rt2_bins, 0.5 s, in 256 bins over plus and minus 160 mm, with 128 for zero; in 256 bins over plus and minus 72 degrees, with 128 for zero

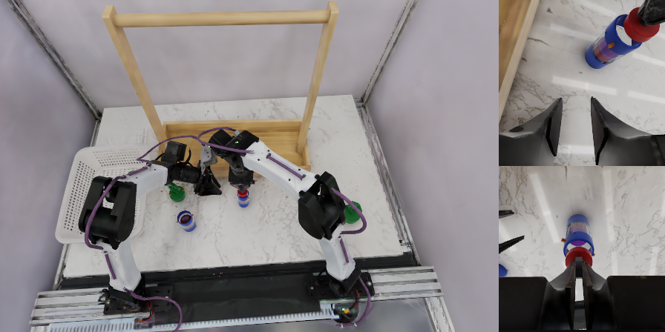R 309 -28 121, 24 -6 -97, -16 -99 2, 7. L 340 59 56, -2 -89 -46, -93 -15 33, 30. Camera -105 -36 965, 50 -2 -87, -6 -100 -1

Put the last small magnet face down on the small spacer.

0 129 127 122 128 128 128 255 128 128 128 128 128 128 164
